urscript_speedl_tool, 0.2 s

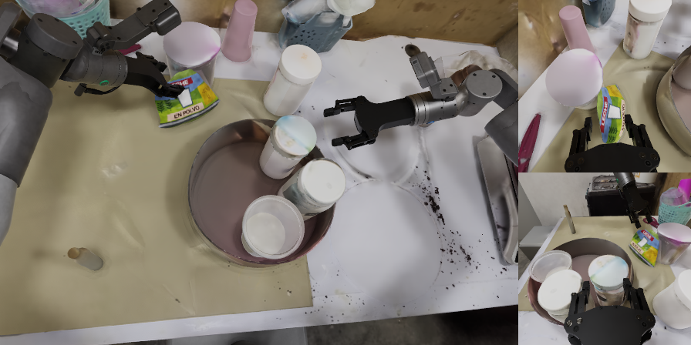R 252 504 318, -92 34 -17, -18 0 98, 54. L -56 564 422, 54 70 48, 65 2 -76, 53. Camera 695, 20 90 38, 98 -21 0

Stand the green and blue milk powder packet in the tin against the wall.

speedl(in_tool([0.000, 0.000, 0.000, 0.00, 0.00, 0.00]), a=5) # right
rq_move(67) # right
speedl(in_tool([0.003, 0.005, 0.004, -0.01, 0.00, 0.01]), a=5) # left
rq_move(69) # left
